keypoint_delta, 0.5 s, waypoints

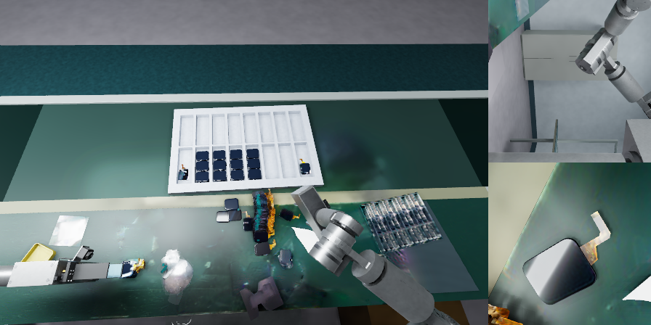R 205 687 161, 1 95 30, 52 25 -81, 59. L -287 579 -1, 100 1 5, 1 -100 0, 59. Camera 770, 3 90 43, 100 -3 0

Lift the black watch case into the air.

R464503427543527449453495429 L500500500500496500500505500
